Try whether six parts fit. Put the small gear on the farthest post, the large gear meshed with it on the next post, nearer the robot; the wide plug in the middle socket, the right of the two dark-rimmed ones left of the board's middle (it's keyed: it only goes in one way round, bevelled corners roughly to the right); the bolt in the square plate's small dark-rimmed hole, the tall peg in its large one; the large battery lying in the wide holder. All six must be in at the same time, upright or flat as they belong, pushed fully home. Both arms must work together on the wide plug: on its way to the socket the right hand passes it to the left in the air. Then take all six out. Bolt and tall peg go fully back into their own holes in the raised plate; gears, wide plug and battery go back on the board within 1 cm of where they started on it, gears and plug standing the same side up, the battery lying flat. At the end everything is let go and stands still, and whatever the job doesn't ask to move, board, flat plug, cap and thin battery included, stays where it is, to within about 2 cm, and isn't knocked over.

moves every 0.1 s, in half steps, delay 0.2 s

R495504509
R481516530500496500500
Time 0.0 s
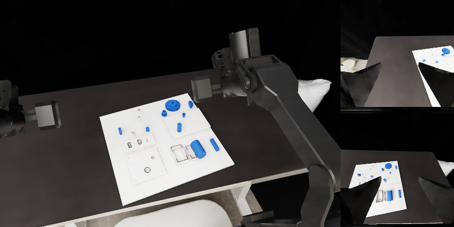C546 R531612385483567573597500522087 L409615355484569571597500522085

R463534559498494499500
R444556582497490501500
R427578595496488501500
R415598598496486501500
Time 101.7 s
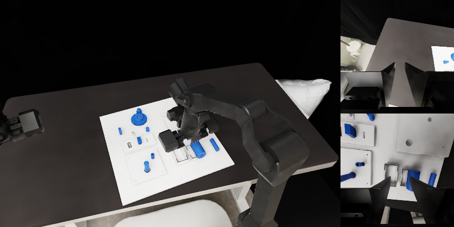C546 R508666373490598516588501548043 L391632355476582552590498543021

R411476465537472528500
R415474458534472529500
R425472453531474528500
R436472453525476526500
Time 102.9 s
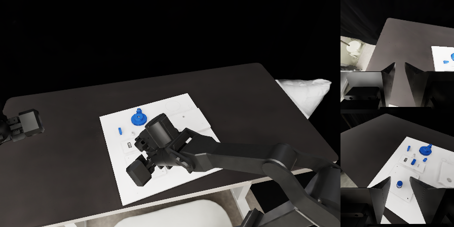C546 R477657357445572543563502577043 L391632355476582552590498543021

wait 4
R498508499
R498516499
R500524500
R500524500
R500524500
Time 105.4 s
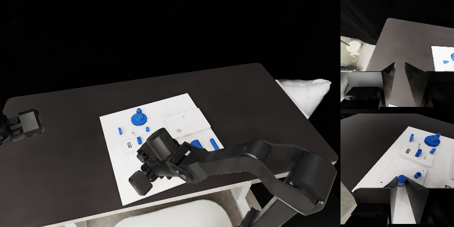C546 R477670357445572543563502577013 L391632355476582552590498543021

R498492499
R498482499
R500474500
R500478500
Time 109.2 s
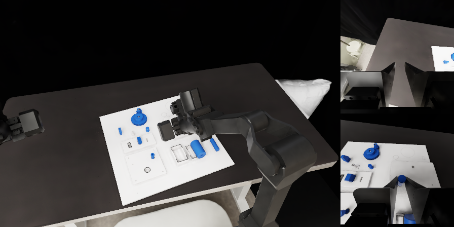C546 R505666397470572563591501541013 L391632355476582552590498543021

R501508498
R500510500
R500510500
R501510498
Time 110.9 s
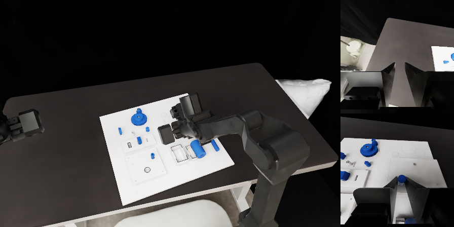C546 R505670397470571563591501541013 L391632355476582552590498543021

R500504500500500500509
hold
hold
hold
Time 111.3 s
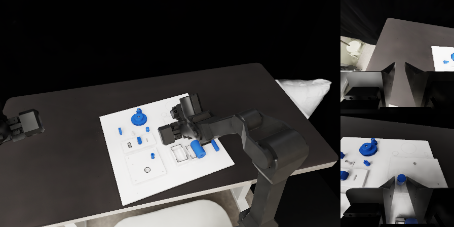C546 R505671397470572563591501541024 L391632355476582552590498543021

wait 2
R500486500
R501476498
R500476500
R499476502
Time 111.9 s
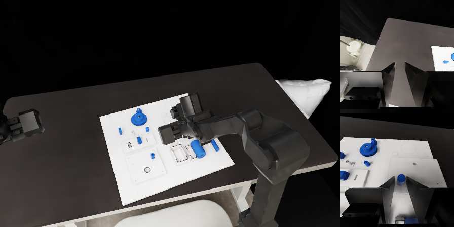C546 R505670397470572563591501541025 L391632355476582552590498543021

R499474502
R500468500
R500468500
R500470500
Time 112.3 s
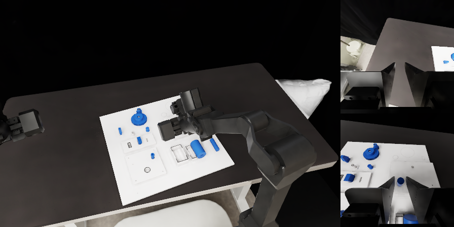C546 R505665397470572563591501541025 L391632355476582552590498543021

R499470502
R500482500
R500492500
hold
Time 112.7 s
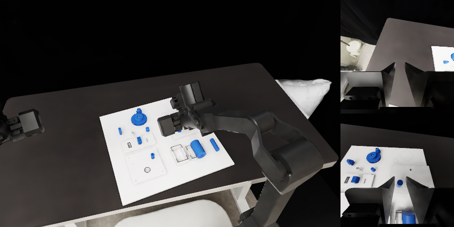C546 R505660397470572563591501541025 L391632355476582552590498543021

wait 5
R482504485498494499500
R440518446492480497500
R400534398487464494500
R389544369484456490500
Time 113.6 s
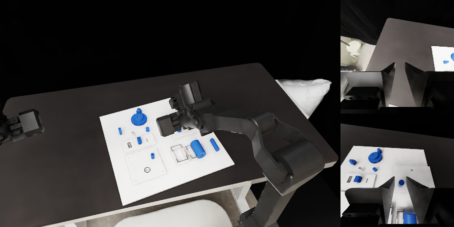C546 R502660395469572562590501544025 L391632355476582552590498543021

R405540370486458491500
R441528408492472493500
R480512461497488497500
R497502490
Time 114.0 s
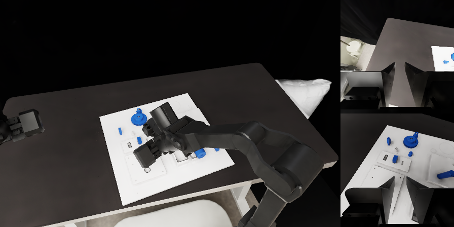C546 R482667371458579544574502567025 L391632355476582552590498543021

R502500501
hold
hold
hold
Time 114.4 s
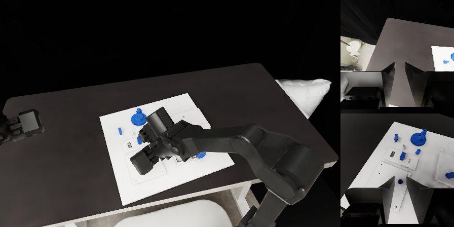C546 R481668369457580543572501569025 L391632355476582552590498543021

hold
R500506500
R500512500
R498516499
R498516499
R500516500
R500512500
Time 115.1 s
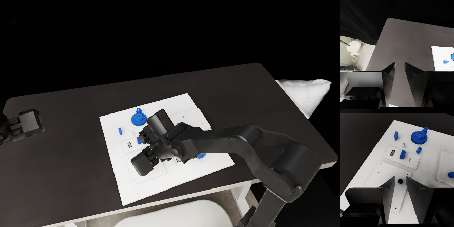C546 R481670369457580543572501569025 L391632355476582552590498543021

R500510500
R498506499
R498504499500500500481
R500502500500500500481
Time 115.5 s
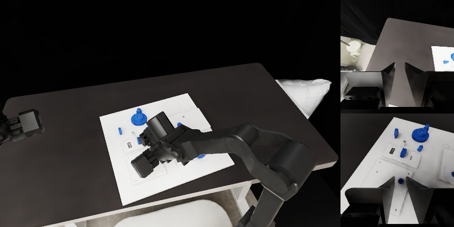C546 R481672369457580543572501569025 L391632355476582552590498543021

R500500500500500500495
hold
hold
hold
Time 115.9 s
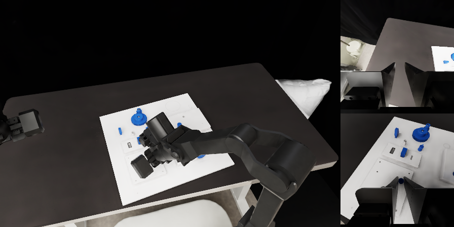C546 R481672368457580542572502570009 L391632355476582552590498543021

R500496500
R500492500
R500484500
R500478500
R500476500
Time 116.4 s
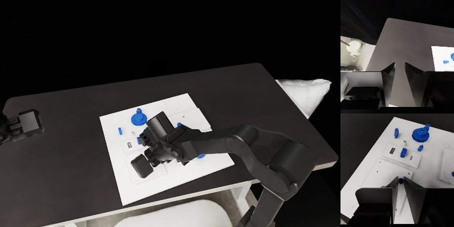C546 R481672368457580542572502570009 L391632355476582552590498543021

R498476499
R497484501
R499494502
hold
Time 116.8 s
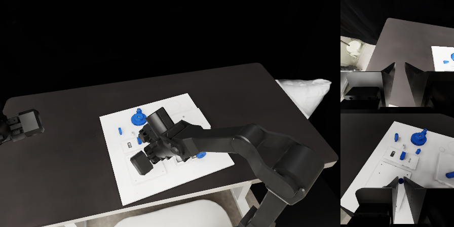C546 R481667368457580542572502570009 L391632355476582552590498543021

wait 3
R505496521500506500500
R526490577500520500500
R558486645502536501500
R594486687502548501500
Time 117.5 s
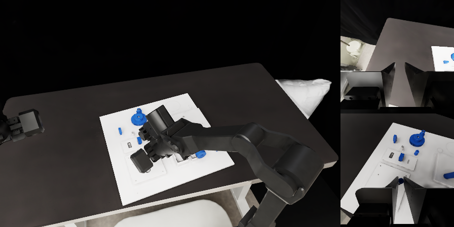C546 R482667372459580544574502567009 L391632355476582552590498543021

R621492690500550500500
R624498657500544500500
R592500602500530500500
R539502539500512500500
